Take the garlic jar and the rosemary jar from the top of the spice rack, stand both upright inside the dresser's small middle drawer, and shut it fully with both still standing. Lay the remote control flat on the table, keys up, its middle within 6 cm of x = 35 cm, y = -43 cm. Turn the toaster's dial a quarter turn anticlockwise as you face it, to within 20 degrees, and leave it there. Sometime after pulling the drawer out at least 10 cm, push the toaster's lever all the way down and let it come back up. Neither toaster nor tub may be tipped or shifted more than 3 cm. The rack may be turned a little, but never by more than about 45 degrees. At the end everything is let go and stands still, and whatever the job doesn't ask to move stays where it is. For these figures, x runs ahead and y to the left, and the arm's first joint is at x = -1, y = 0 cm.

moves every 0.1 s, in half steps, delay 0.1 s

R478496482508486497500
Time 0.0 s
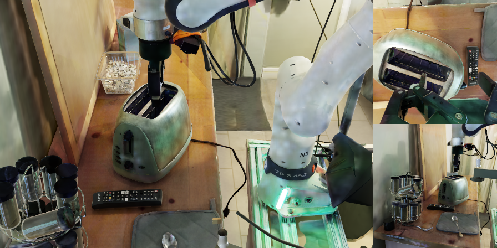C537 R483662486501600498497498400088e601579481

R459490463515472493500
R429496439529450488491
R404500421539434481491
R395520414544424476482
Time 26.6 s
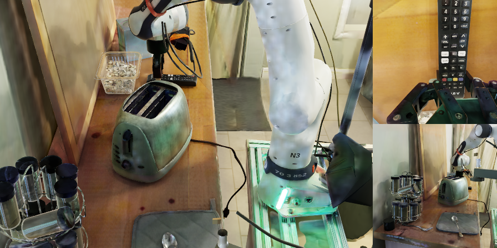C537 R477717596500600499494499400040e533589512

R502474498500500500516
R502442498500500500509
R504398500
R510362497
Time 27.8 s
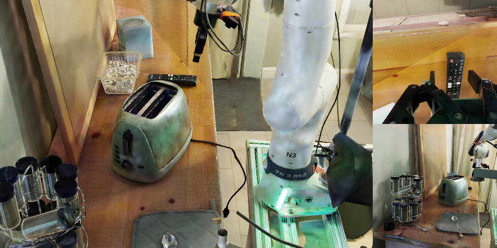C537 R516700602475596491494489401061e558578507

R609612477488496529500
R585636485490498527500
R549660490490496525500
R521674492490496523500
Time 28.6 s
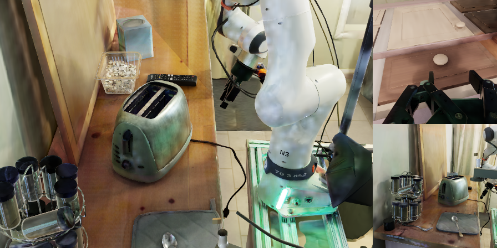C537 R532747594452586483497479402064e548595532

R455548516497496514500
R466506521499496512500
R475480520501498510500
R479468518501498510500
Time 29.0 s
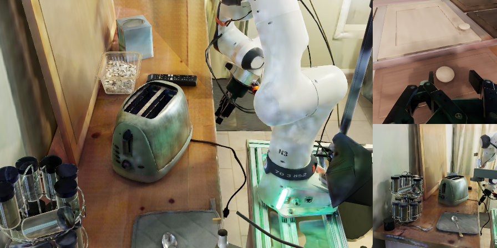C537 R529757594451585481499477403064e545603540

R479466514501498510500
R481468512499498510500
R485470507499498508500
R492476505500498506500
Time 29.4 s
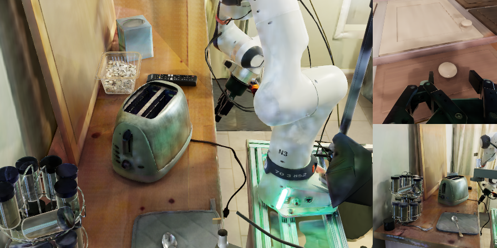C537 R527755596449584481500477403064e545603540

R498484498
R502490496
R503496492
R505500492
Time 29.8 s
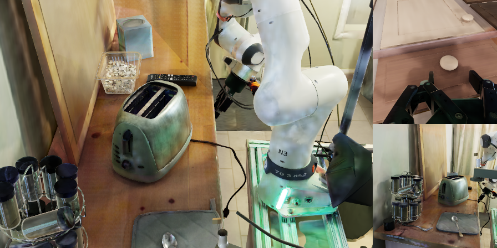C537 R525753597446582481501478402064e546602540

R505502490
R505502492
R504500494
hold
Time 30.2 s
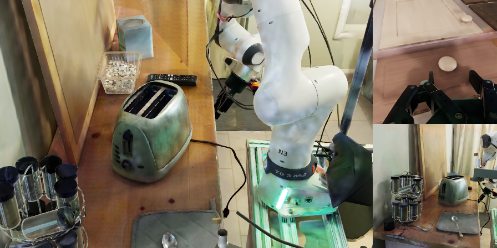C537 R526753596447582480501477403064e546602540

hold
hold
hold
hold
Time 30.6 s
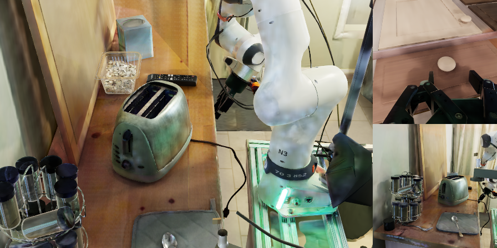C537 R526753596447582480501477403064e546602539

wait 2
R486522495
R473542490
R461564487
R453582490
R457588493
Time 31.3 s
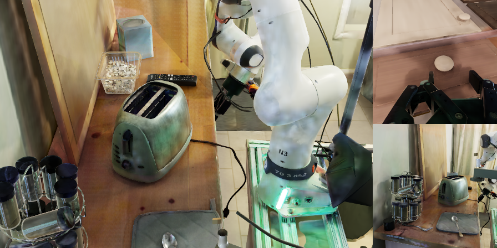C537 R523755593446582479502477403064e545603540

R464584501
R475564512
R485546519
R489536517
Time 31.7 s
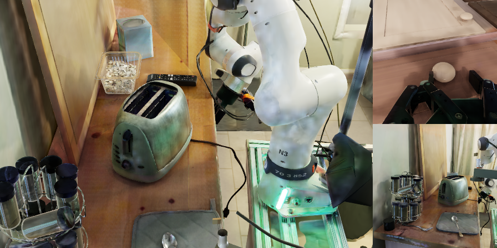C537 R518763590447582478503476403064e541608542

R491530517
R491528517
R491526517
R493524515
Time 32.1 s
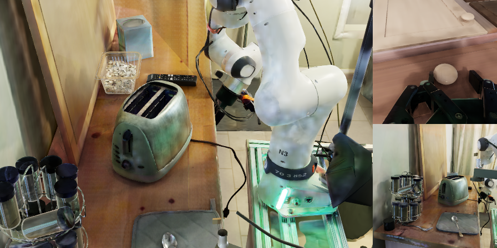C537 R518764591447582479502477403064e541609543

R497518510
R499510508
R498502506
R500496504
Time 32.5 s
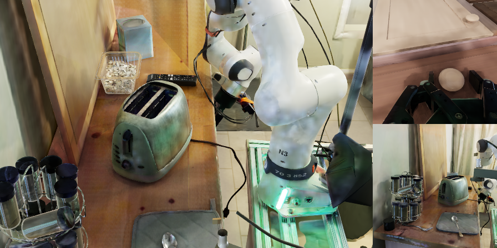C537 R517767592448583480501477403064e540611544

R500492502
R500494500
R500494496
R500494496
